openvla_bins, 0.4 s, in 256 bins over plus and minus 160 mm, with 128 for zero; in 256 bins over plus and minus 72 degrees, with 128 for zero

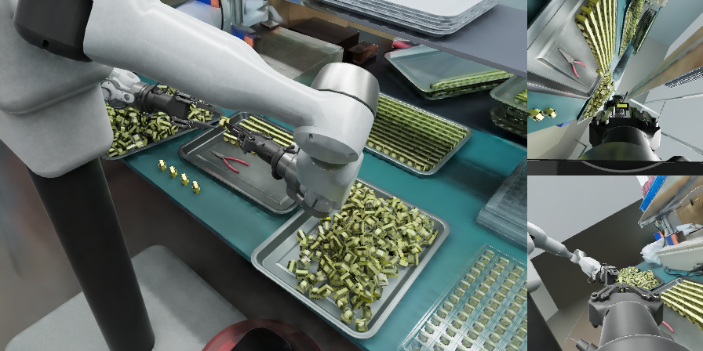R -84 -121 1065, -71 -49 51, 62 -8 78, 7. L -121 -138 1083, 90 32 -29, 24 -93 -28, 37. Camera 764, 0 -76 -65

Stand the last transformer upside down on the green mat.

128 128 128 128 128 128 0 139 132 124 128 128 128 108
